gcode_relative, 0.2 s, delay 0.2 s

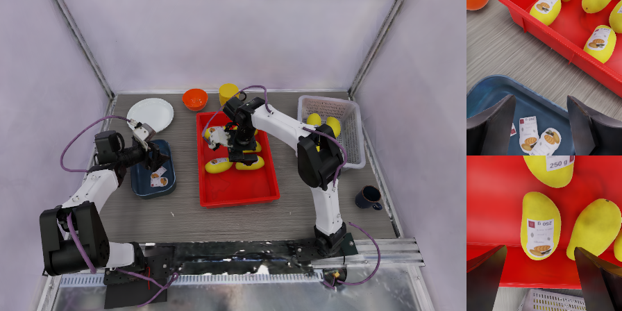R 343 -84 99, 0 21 -98, 100 7 1, 76. L 355 213 151, 58 -72 -38, -78 -63 0, 58. Camera -162 21 923, 52 -6 -85, -11 -99 0

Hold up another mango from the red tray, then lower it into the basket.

T1 G91 G1 X0.0 Y-1.4 Z-17.9 A-0.1 B0.1 C-0.1 S77.1
T2 G91 G1 X0.0 Y0.0 Z0.0 A0.0 B0.0 C0.0 S58.1
